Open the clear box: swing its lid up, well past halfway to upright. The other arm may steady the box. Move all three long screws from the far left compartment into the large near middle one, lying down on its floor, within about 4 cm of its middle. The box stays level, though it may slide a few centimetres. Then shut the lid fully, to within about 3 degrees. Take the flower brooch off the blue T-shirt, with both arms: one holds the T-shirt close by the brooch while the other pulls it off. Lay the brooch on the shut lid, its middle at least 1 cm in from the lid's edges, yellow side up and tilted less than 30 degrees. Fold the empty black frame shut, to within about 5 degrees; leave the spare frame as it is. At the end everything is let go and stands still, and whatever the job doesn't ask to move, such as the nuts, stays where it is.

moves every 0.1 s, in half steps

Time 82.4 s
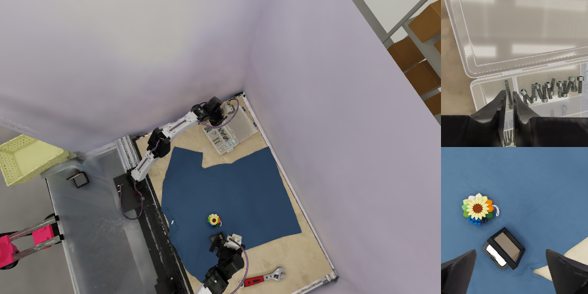C577 R508796206515577562594508467089 L505822364557582509539484409008

hold
L500496500
L500494500
L500494500
L500494500
L500494500
L500494500
L500496500
L500496500
L500494500
L500494500
L502494501
L502494501
L502494501
L502494501
L502494501
L502494501
L502500501
L502506501
L502510501
L502516501
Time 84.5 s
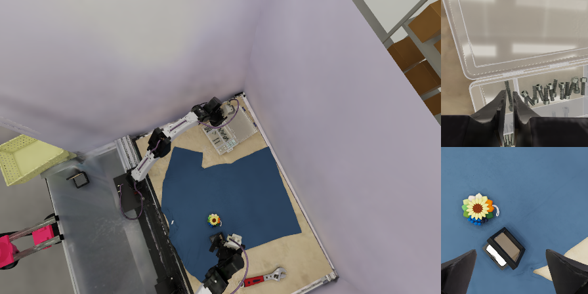C577 R508796206515577562594508467089 L505823364556582509539484409008

L501520498
L503522499
L503518499
L503512499
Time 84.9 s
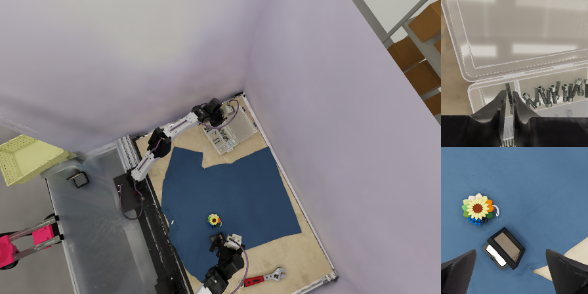C577 R508796206515577562594508467089 L505825364557582510539484409008

L501510498
L499512497
L499512497
L499510497
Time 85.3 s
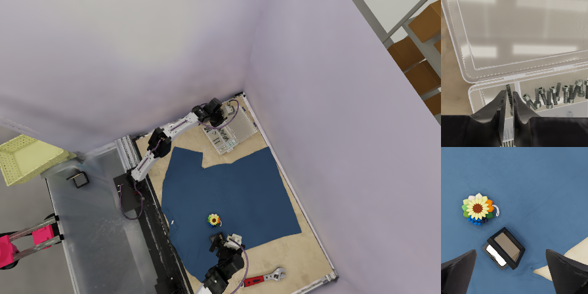C577 R508796206515577562594508467089 L505825365557582510539484409008

L499510497
L499508497
L499508497
L500508496
L499508497
L499508497
L499506497
L499506497
L499506497
L499506497
L499506497
L499506497
L499506497
L499506497
L499506497
L499504497
L499504497
L499504497
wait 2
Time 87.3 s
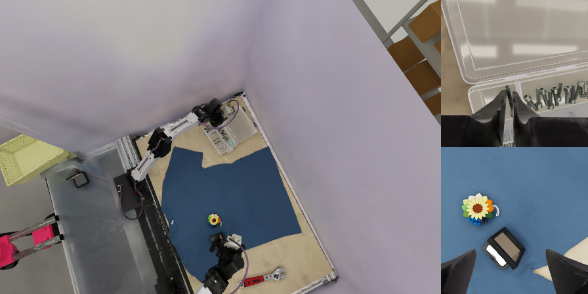C577 R508796206515577562594508467089 L505826364557582510539484409007

L499502497498500499493
L499502497498500499493
L498502499500500500494
L498502499499500502495
L498502499499500502495
L495488502
L494476504
L495458506
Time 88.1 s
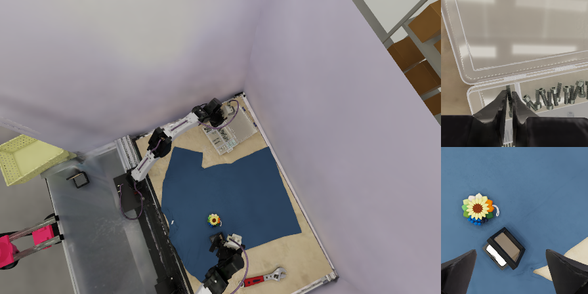C577 R508796206515577562594508467089 L505825364557582509539483409006

L494442508
L496418512
L496398513
L494400513
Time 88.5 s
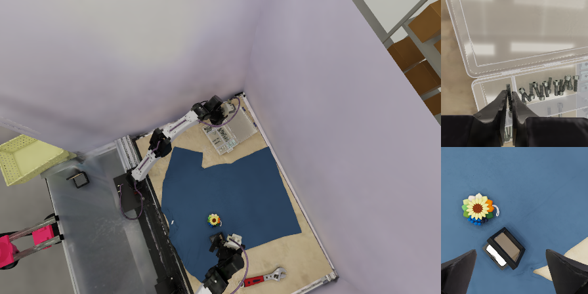C577 R508796206515577562594508467089 L506817364556582508538483409005

L491414509
L487446505
L485472504
L485482504
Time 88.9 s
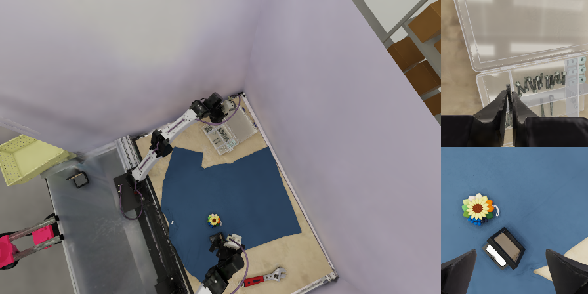C577 R508796206515577562594508467089 L505811364556583507538482409005

L491480509
L496472513506500496495
L497470514507500495495
L499470515507500495495
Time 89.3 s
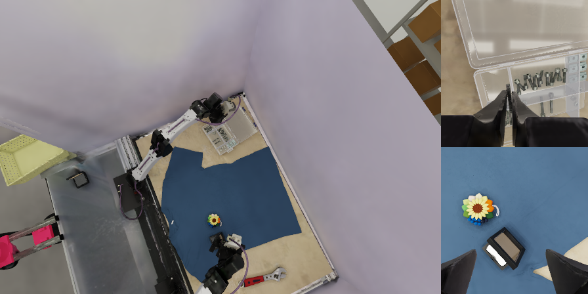C577 R508796206515577562594508467089 L504812363555583507539482410005

L501472512507500495495
L502472510507500495495
L501478507
L501480507
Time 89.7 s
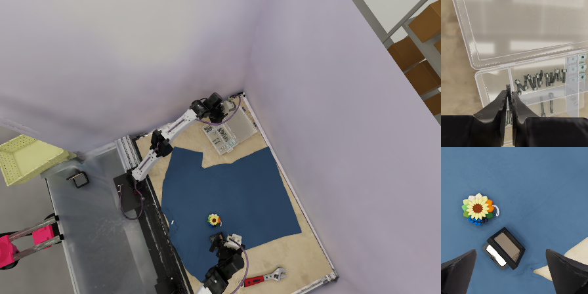C577 R508796206515577562594508467089 L505811364555583507538482409005

L499480506
L499480506
L499482506
L500488504
L498498504
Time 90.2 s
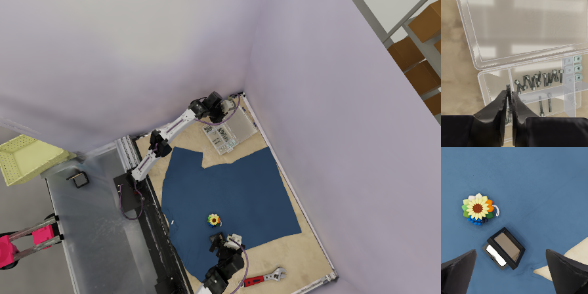C577 R508796206515577562594508467089 L505808364558581509537484409005

L496508503
L495512502
L497508501
L498508499
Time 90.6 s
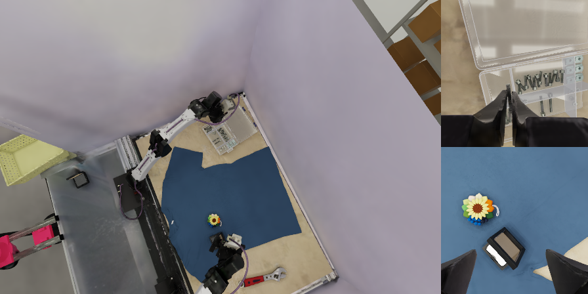C577 R508796206515577562594508467089 L505808365558581509538484409005

L498508499
L498508499
L498506499
L498508499
L499506497
L498504495
L496502489
L491494478
L491474469
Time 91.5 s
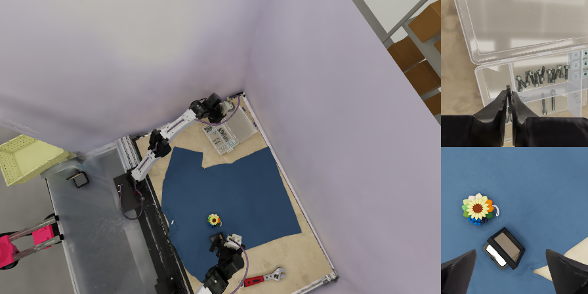C577 R508796206515577562594508467089 L502813362553584506539482410005

L490452457510494498496
L494440453518490495496
L494448439523482498496
L497462429526478502496
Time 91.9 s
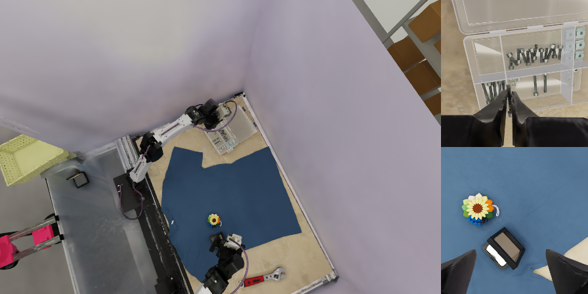C577 R508796206515577562594508467089 L496809354549586513543488411005

L501492443526478502496
L504514464521478502496
L509540491516482499496
L512552508511484496496
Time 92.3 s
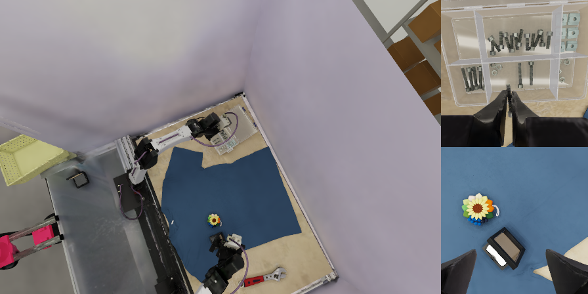C577 R508796206515577562594508467089 L495813345545587522548497413005

L513540513510490494496
L518532513508492493496
L522530511506496492496
L519532507503496495496
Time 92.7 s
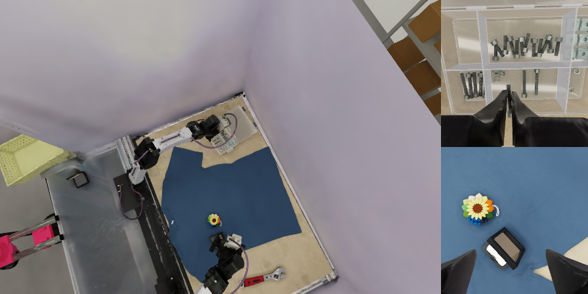C577 R508796206515577562594508467089 L495817347546585526551499414005

L512536504
L508538502
L509542500
L507548499
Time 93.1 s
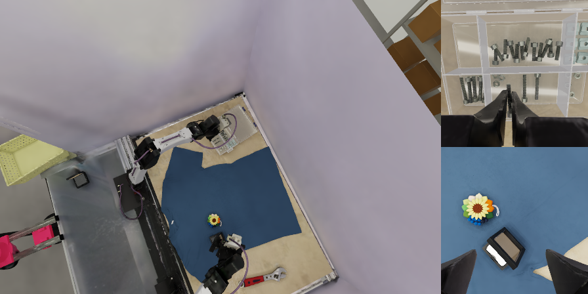C577 R508796206515577562594508467089 L496818347548584527551499414005

L507552499
L507554499
L506550496
L504544496
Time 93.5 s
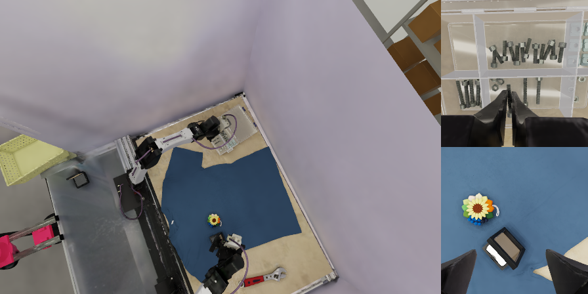C577 R508796206515577562594508467089 L496821347548584527551499414005

L504538497
L505534498
L504534497
L504534496
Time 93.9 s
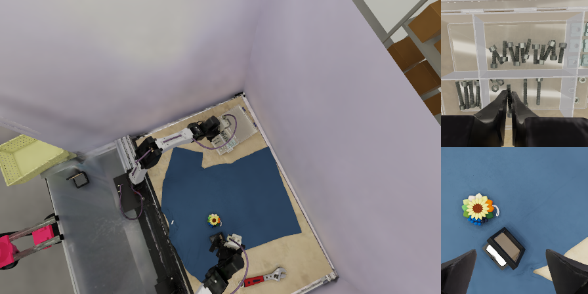C577 R508796206515577562594508467089 L497821347548583527551499414005

L504534496
L502532496
L501520498
hold
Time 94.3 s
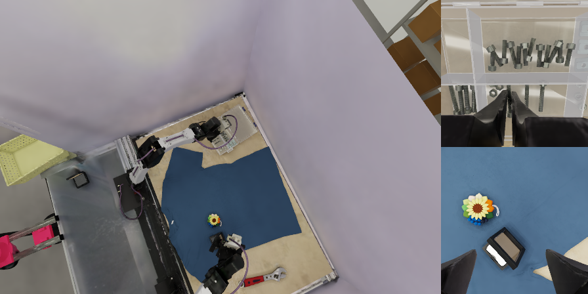C577 R508796206515577562594508467089 L496825347546585527552498415005

hold
hold
hold
L500500500500500500514
hold
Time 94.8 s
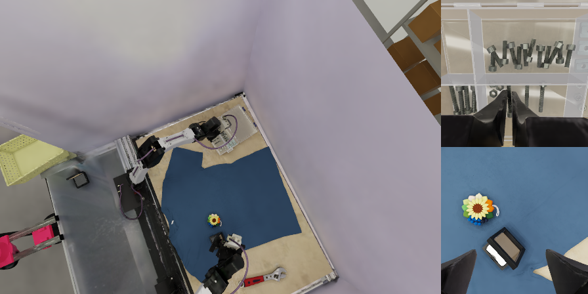C577 R508796206515577562594508467089 L496825348546585527553498415011

hold
L500500500500500500492
L500500500500500500491
L500500500500500500493
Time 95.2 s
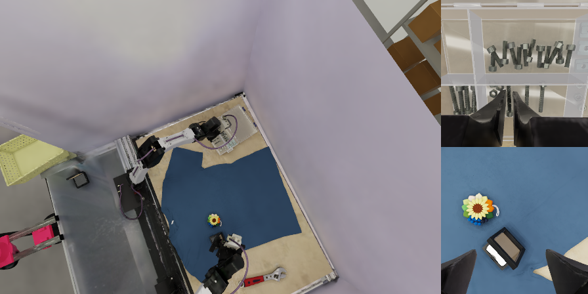C577 R508796206515577562594508467089 L497825348546585527553498415008

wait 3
L500486500
L500472500
L500442500
L500412500
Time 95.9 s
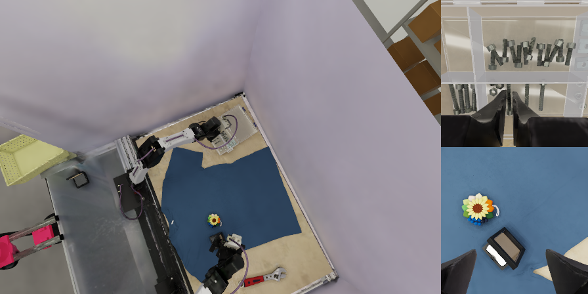C577 R508796206515577562594508467089 L496824347545585526553498415007

L504384502
L504370502
L505388513504500497505
L506406523504502497505
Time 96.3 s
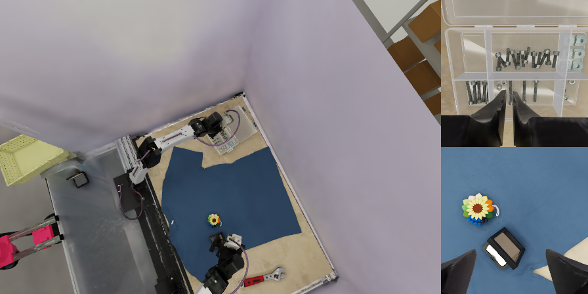C577 R508796206515577562594508467089 L499811350547584527553498415009

L514434540504502497510
L516464548500502500507
L511496546498502504505
L498516539496502507500
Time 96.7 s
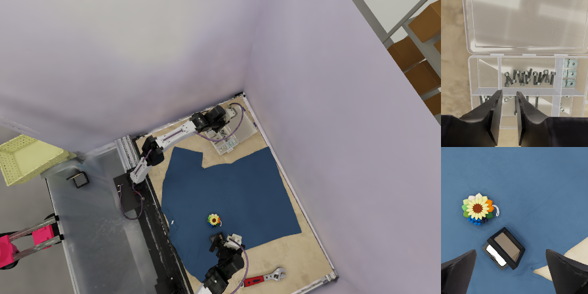C577 R508796206515577562594508467089 L505806357549582530553499415017

L494514530495504506500
L501496525
L502492519
L496496512
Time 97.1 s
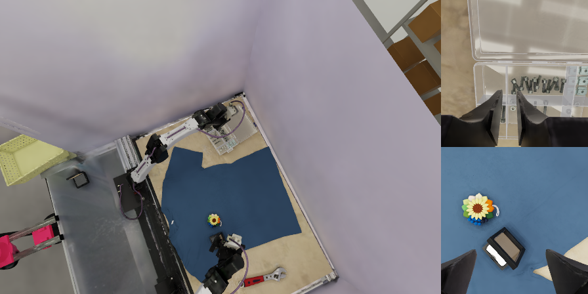C577 R508796206515577562594508467089 L505809360548583530554500416017

L493502505
L495506506
L495512506
L496518507
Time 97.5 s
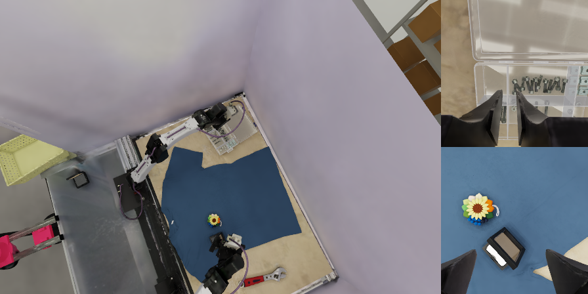C577 R508796206515577562594508467089 L505810361547583530553500415017

L496514507
L496510507
L497504505499504497505
L497502505
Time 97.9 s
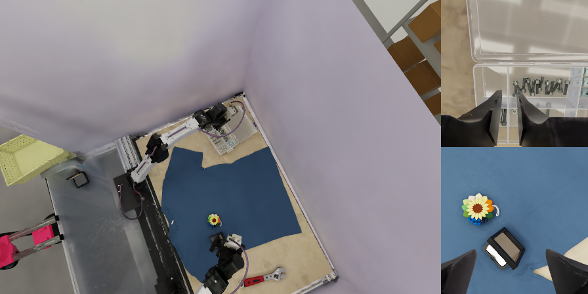C577 R508796206515577562594508467089 L505812361547583529553500415020

L496500504
L497492505
L497490505
L498490504
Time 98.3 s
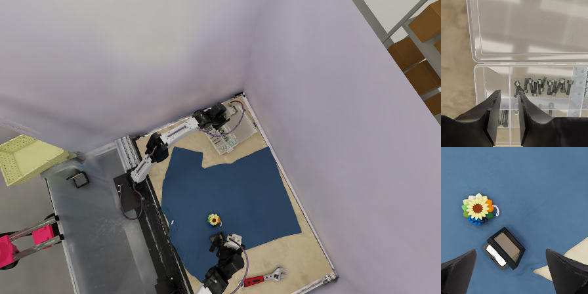C577 R508796206515577562594508467089 L505813362548583528553499415021

L500490500
L502490496
L501490498
L501490498
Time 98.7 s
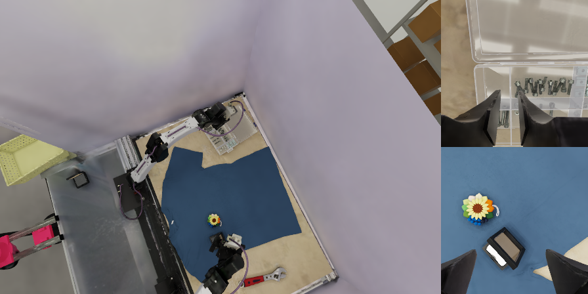C577 R508796206515577562594508467089 L505813362548583528552499415021

L501490498
L501490498
L501490498
L503488499
L503488499
L502488501
L502488501
L502488501
L502490501
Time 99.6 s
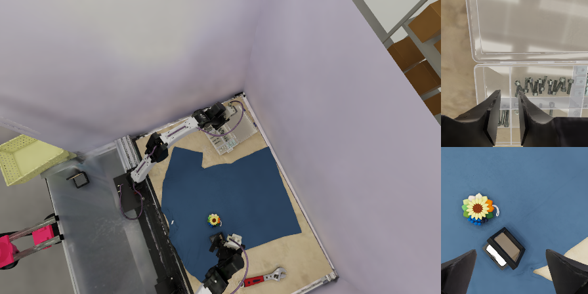C577 R508796206515577562594508467089 L505812362548583528552499414021

L502492501
L502496501
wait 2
L501508503
L503518504
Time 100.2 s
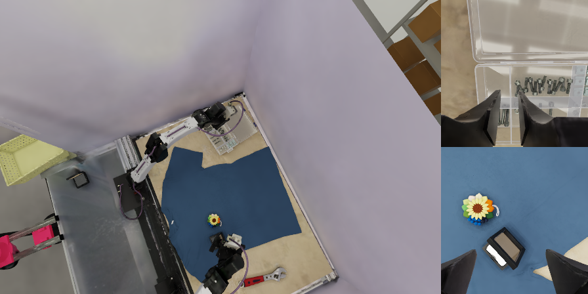C577 R508796206515577562594508467089 L505812362549583528552499414021

L506528505
L507538504
L504546502
L500548500
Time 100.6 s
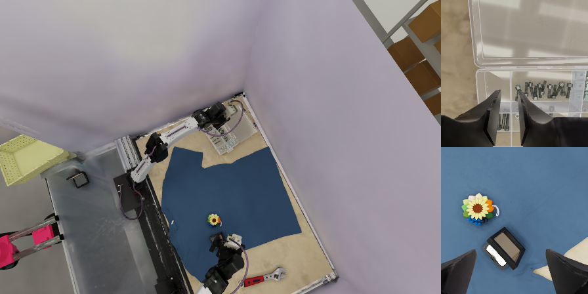C577 R508796206515577562594508467089 L506812363550581529552499414021

L498550499497500505500
L499550502497500505500
L500556500496498507500
L498562499496498507500
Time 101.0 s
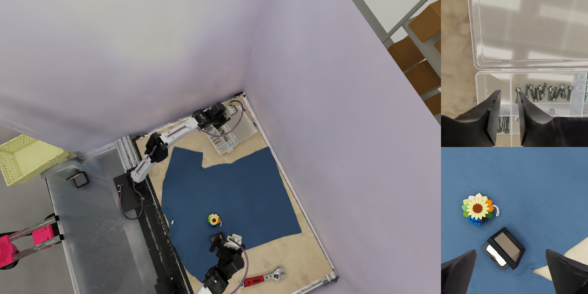C577 R508796206515577562594508467089 L506812363551581530552499414021

L498564499496498509500
L496564500496498509500
L494562499494498508500
L494562499494498508500
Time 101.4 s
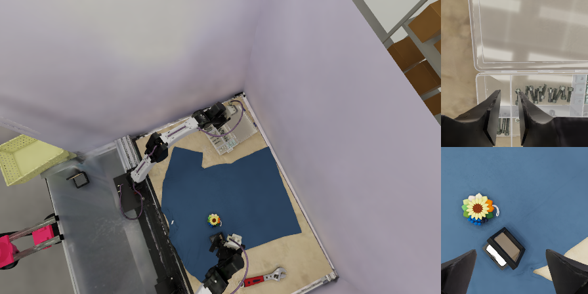C577 R508796206515577562594508467089 L507812363552580530552499414021

L492564498493498510500
L493564496493500510500
L493562496493500510500
L491550496496500509500
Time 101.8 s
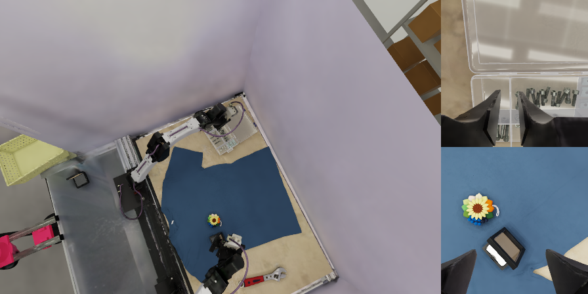C577 R508796206515577562594508467089 L506818363549582529552499414021

L495526497
hold
L504486506
L504486504
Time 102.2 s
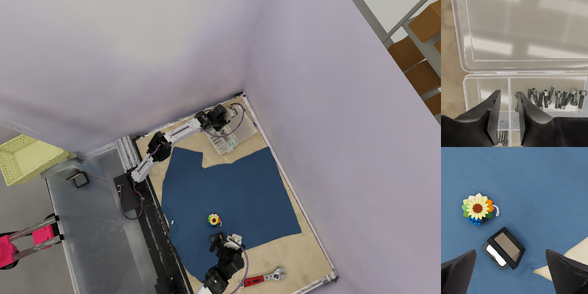C577 R508796206515577562594508467089 L505822362547584527552499415021

L503486504
L503486504
L503488504
L504488502
L504488502
L504488502
L503488504
L504488502
L504488502
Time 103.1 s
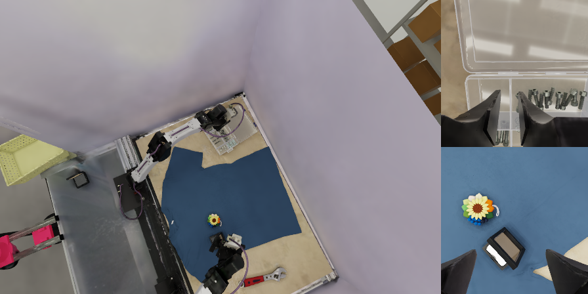C577 R508796206515577562594508467089 L506821363548583528552499415021

L502492501
L500494500
L498496499
L498496499
hold
